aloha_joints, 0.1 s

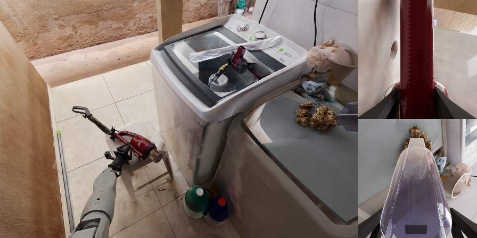R joints -20 -82 8 120 10 -4 64, 550 -372 244, 63 19 -76, 65 41 64, 74. L joints 5 10 31 -41 82 32 32, 549 523 -372, 99 4 -15, 14 16 98, 40. Torso joints -347. Base. Head 20 50. Camera 136 76 531, 60 21 -77, 33 -94 0
[0.094, 0.178, 0.545, -0.712, 1.434, 0.556, 0.560, 0.45, -0.346, -1.440, 0.138, 2.101, 0.168, -0.074, 1.121, 0.82, -0.347, 0.000, 0.000, 0.000, 0.344, 0.874]

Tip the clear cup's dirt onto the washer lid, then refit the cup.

[0.091, 0.175, 0.546, -0.723, 1.436, 0.558, 0.556, 0.00, -0.347, -1.440, 0.137, 2.101, 0.172, -0.074, 1.121, 0.37, -0.347, 0.000, 0.000, 0.001, 0.344, 0.874]
